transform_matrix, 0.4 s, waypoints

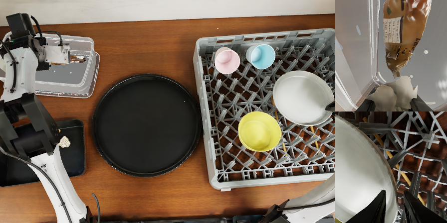R 318 -468 118, 20 30 -93, -53 -77 -36, 22. L 566 445 82, 45 24 -86, -88 -4 -47, 32. Camera 32 28 894, 36 -1 -93, -4 -100 -1
right matrix: 0.823 -0.530 0.203 0.318 -0.568 -0.765 0.303 -0.468 -0.006 -0.365 -0.931 0.118; gripper: 0.022
left matrix: 0.145 -0.881 0.450 0.566 -0.969 -0.035 0.243 0.445 -0.198 -0.472 -0.859 0.082; gripper: 0.032

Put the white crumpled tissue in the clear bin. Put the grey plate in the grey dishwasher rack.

right matrix: 0.823 -0.528 0.210 0.317 -0.568 -0.765 0.304 -0.467 0.000 -0.370 -0.929 0.119
left matrix: 0.217 -0.895 0.390 0.573 -0.952 -0.105 0.288 0.442 -0.216 -0.434 -0.875 0.069; gripper: 0.016
